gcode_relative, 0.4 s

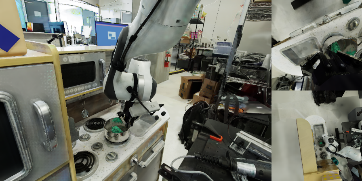R 650 -46 68, 19 -6 -98, 30 95 0, 26. Camera 248 398 484, 60 -72 -36, -75 -66 5

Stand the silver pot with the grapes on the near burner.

G91 G1 X0.4 Y0.4 Z0.6 A0.0 B-0.1 C-0.2 S28.2
